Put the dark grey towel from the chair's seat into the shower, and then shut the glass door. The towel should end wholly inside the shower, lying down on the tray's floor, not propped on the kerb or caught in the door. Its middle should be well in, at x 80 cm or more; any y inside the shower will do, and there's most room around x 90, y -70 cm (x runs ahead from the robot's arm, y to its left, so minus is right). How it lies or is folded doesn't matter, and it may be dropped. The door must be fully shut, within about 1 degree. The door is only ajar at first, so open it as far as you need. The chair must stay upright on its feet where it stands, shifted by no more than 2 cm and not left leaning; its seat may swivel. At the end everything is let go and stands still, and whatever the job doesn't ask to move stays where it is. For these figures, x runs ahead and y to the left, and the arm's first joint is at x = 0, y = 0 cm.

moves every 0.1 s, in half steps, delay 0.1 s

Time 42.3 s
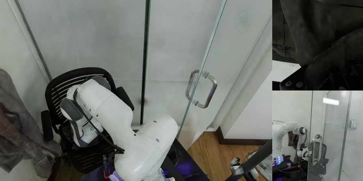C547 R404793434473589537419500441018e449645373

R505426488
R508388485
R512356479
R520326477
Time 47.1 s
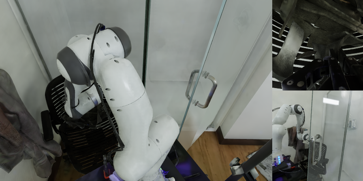C547 R413721433473589536420499441012e472581359

R520482511500506500490
R536462522497512499490
R560434540497518499490
R579406551495524497490
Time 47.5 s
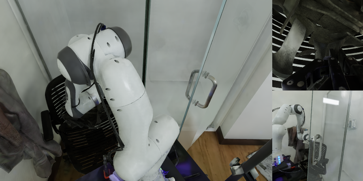C547 R415721436473589537418499443012e473580359

R593384557492528496490
R601370555491530497490
R601366550491530497490
R602370546491532499490
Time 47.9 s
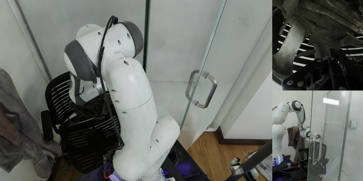C547 R428707447480590540411500454012e481573355

R601384542491530499490
R597398537491528499490
R585418530493522498490
R577432524493518498490
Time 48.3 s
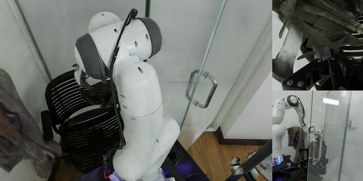C547 R444691457486590540405499469012e491567348

R574444521495516497490
R575450521495514497490
R580454521497514497490
R586456521497512497490
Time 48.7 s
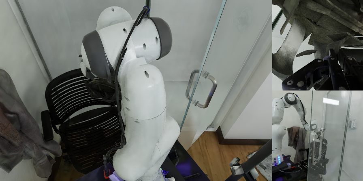C547 R455684462490591541403499478012e496565346

R588458521497512497490
R589458518497510499490
R589462516499508498490
R591464518499508498490
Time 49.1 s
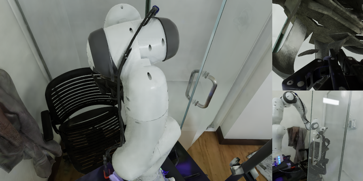C547 R468681467493590542401499486011e499564345

R593468515499506498490
R592472513499506498490
R592476513
R588478513500504500490
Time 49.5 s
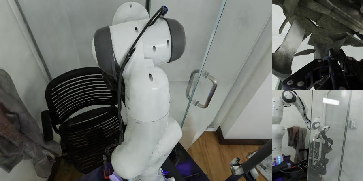C547 R483678471497590544400500492011e502563345

R586480513500504500490
R584482514503504501490
R584484514503502501490
R584488516505502503490
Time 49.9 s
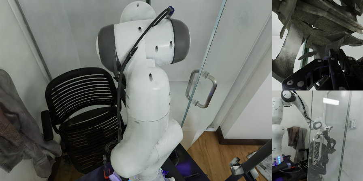C547 R497677473499589545400501496011e504563345

R585492518504502501490
R586496521504502501490
R585500526504502501490
R585504532506502498490
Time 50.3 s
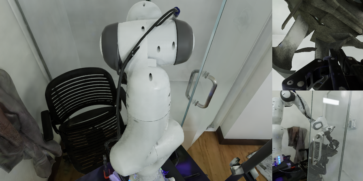C547 R511676475500588547400500500011e506564346

R583504539508502498490
R579506547508502498490
R577508552508502500490
R574506557508502500490
